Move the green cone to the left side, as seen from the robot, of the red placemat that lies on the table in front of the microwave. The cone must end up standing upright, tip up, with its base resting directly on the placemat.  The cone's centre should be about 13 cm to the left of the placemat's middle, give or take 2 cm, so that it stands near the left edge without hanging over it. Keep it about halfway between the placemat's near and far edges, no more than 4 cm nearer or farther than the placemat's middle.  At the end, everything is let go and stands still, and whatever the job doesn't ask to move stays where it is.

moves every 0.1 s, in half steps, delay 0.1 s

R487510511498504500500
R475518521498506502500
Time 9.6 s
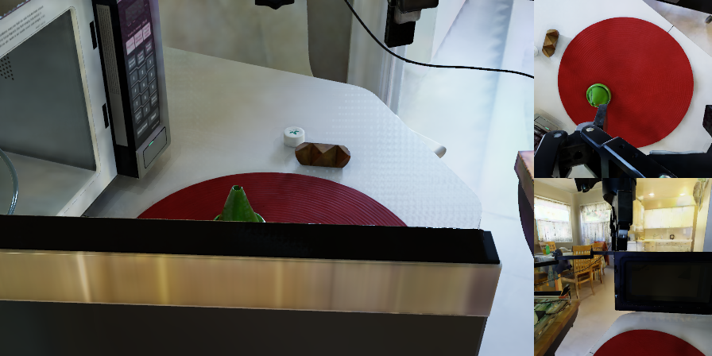C535 R521562394503599512525511404088e634462381

R456536536496510502500
R442548547496512502500
R437552551496512500500
R433560553496514500500
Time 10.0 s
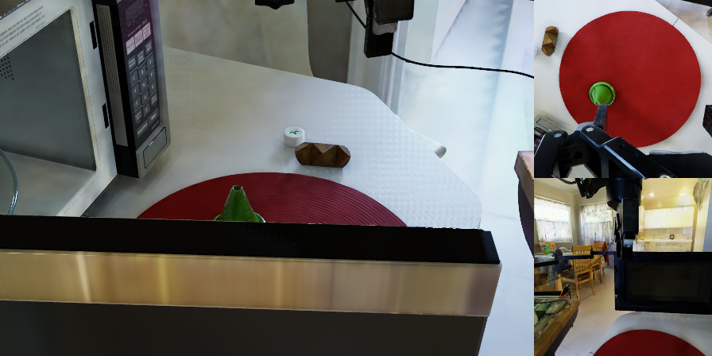C535 R517566397502599510522510403088e630461382

R431564551496514500500
R431566549496514502500
R434570545494514502500
R436572541492514502500
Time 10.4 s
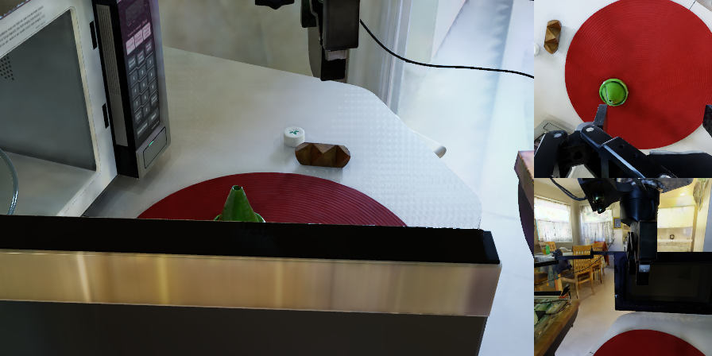C535 R509577405502600509515508401088e614459383

R440572541492514502500
R442576539494514502500
R442580539494512502500
R444580537494512502500
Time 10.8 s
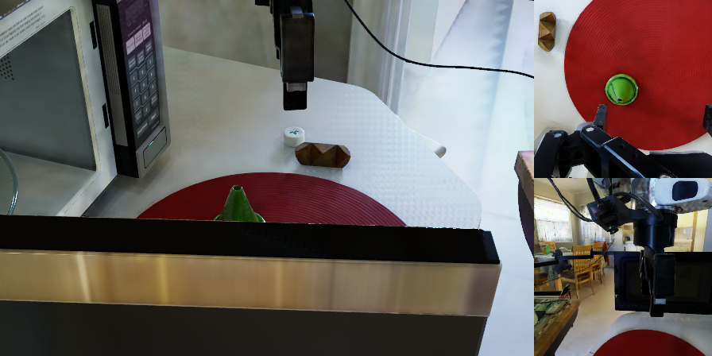C535 R503588410502600506507505400088e600460384

R448584537494510502500
R450586538494510502500
R452586536494510502500
R456584532496508502500
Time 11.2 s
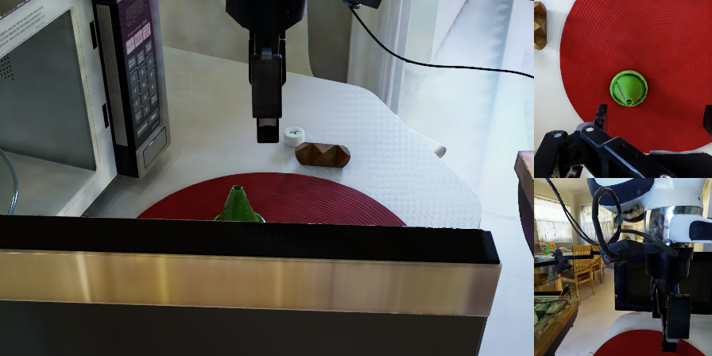C535 R497601414502600503500503400088e586463385

R461574528496506504500
R465564522496504504500
R469552518
R471538513498502502500
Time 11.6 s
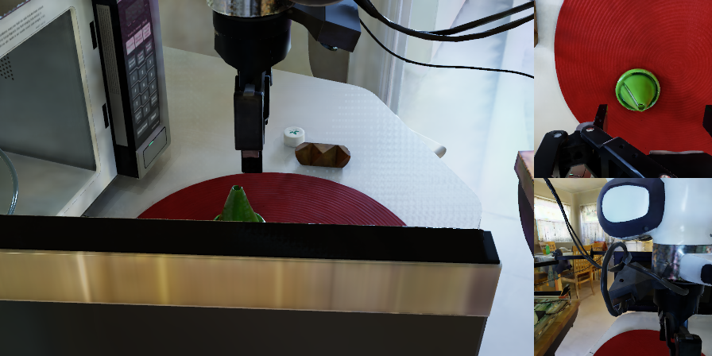C535 R494612417501600501496501400088e575468386

R476530509
R478524507
R480520507
R482520507
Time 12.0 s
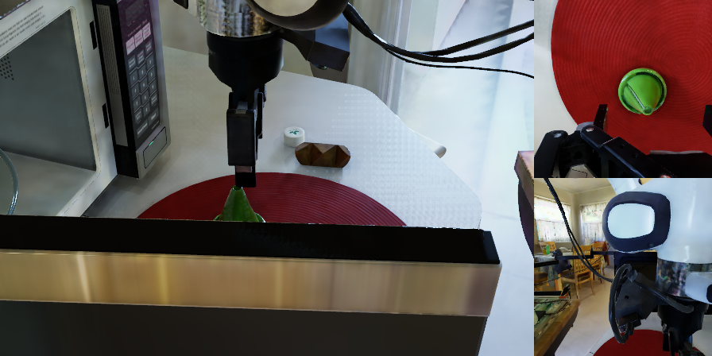C535 R493617418502600501495501400088e570471387

R482520507
R482520507
R482516505
R484510505
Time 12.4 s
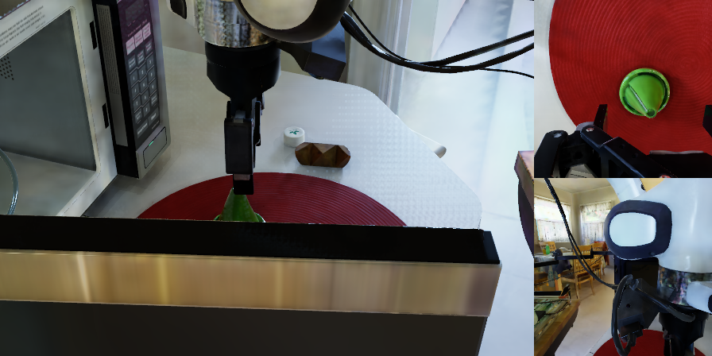C535 R492620419502600501495501400088e568472387

R484506503
R486502503
R486500503
R486500503
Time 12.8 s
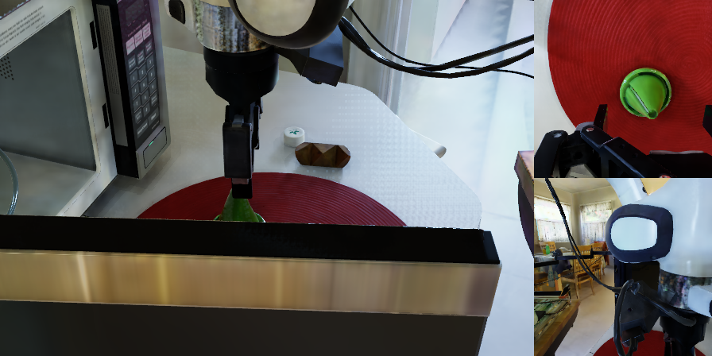C535 R492621419502600501495501400088e567473387

R488500503
R492502502
R496502502
hold
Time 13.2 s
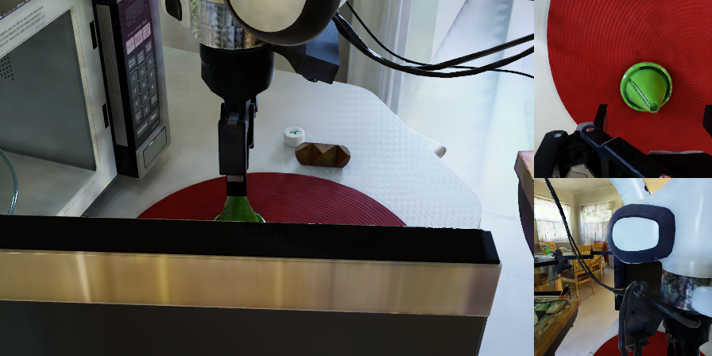C535 R490621419501600500495500400088e566473388

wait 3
R500516498
R498532496
R498558496
R498578498
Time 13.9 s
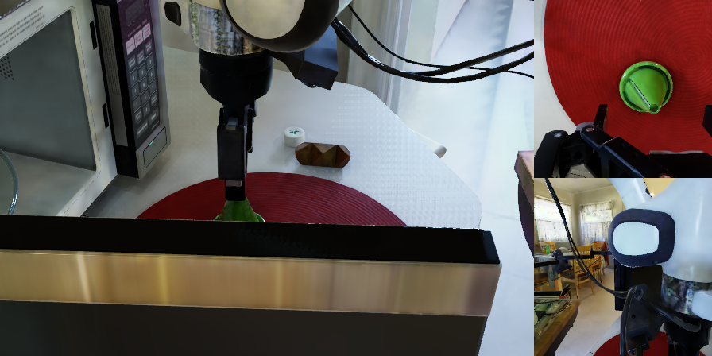C535 R490622419500600500495500400088e565474388

R498584500
R498582502
R496570504
R494556504
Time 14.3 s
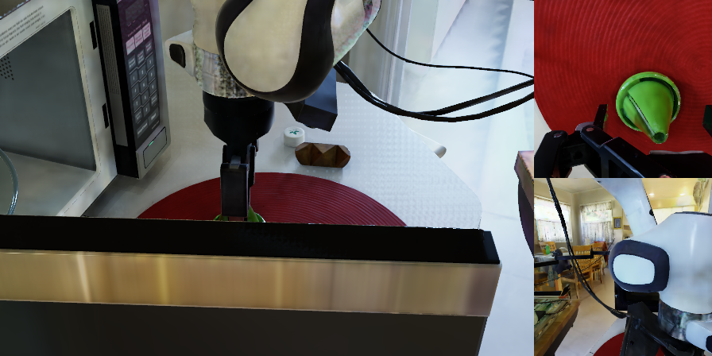C535 R490634418501600500495500400088e557480390

R494540504
R494528502
R496514502
R496506502
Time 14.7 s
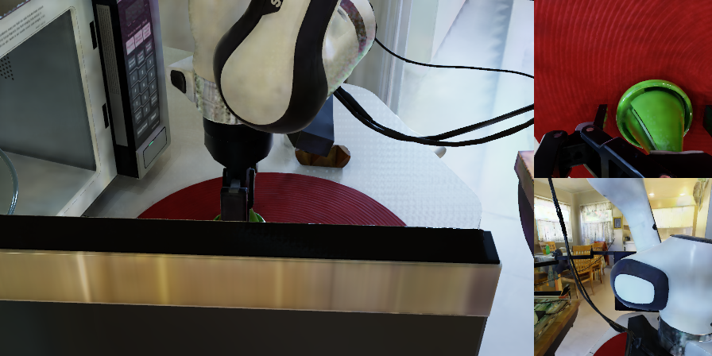C535 R490641419501600500495500400088e553485391

hold
hold
hold
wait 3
R500500500498502500460
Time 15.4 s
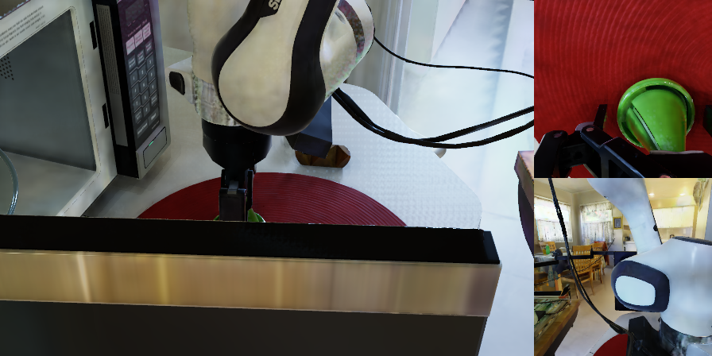C535 R490641419501600500495500400088e553485391

R500502500498502500460
R500502500500500500460
R502502500500500500460
R502502498500500500460
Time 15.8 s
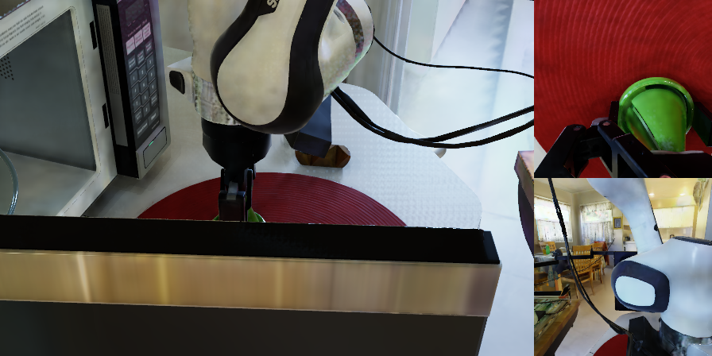C535 R489641419500600500495500400068e553485392

R502502498500500500460
R502490498500500500460
R502478496
R501456488
R501436480
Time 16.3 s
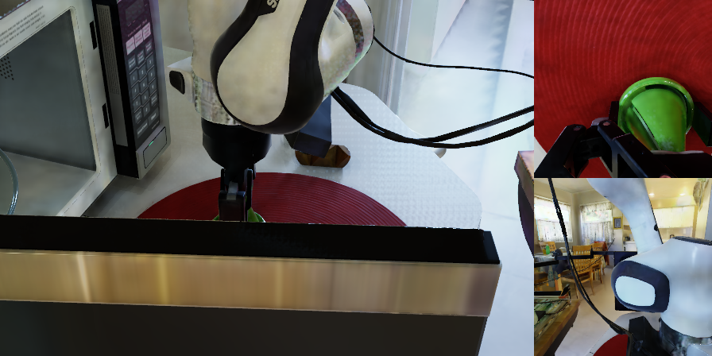C535 R489641419500600500495500400068e553485391

R502426470
R508422460
R516438469
R521456479
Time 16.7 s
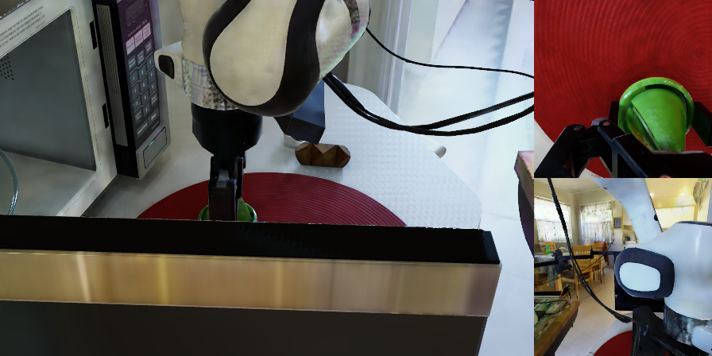C535 R486635416499600499496499400068e556482390

R525470489
R524478495502504496490
R524480497502504496490
R520480497502504496490
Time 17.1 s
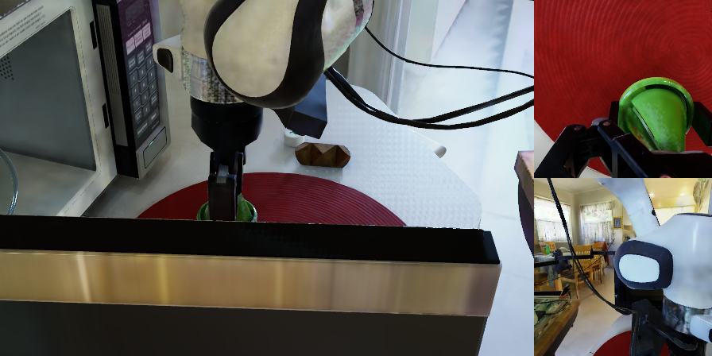C535 R487633414499600499496499400068e558480389

R516480497
R512484497
R506490496
R504496498
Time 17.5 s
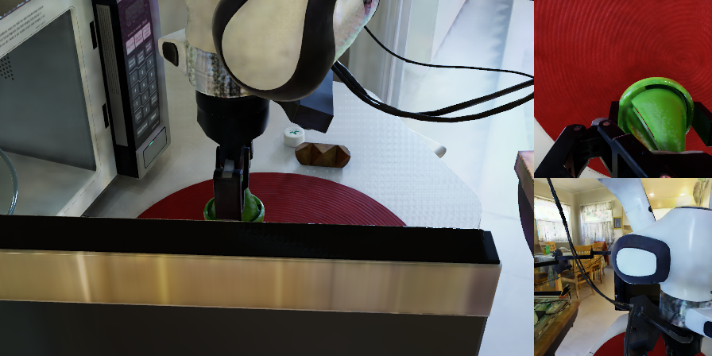C535 R489630414500600500495500400068e559478388

hold
R498504502
R498504502
R496504502
R496504502
R496504502
R496504502
R496504502
R496504502
R495502486
R494500468
R491498437
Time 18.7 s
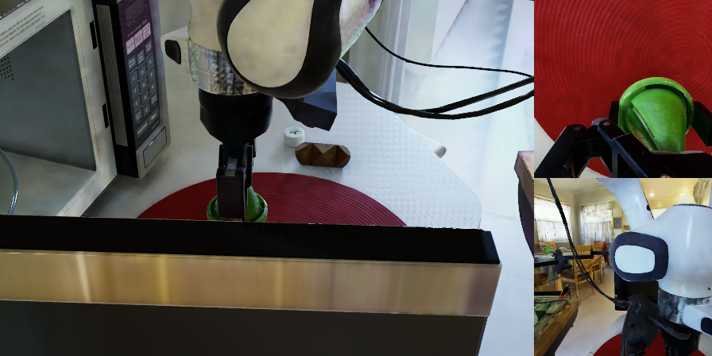C535 R490630413500600500495500400068e560477387

R490494415
R492494416
R496494412
R501494410
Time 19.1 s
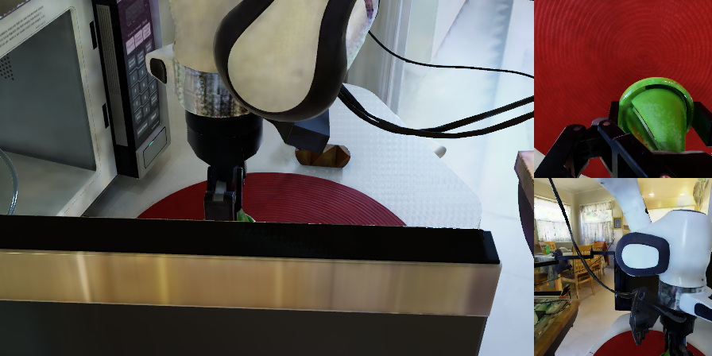C535 R487630402501600500495500400068e560477383

R502492414
R500498412
R501502410
R500504418
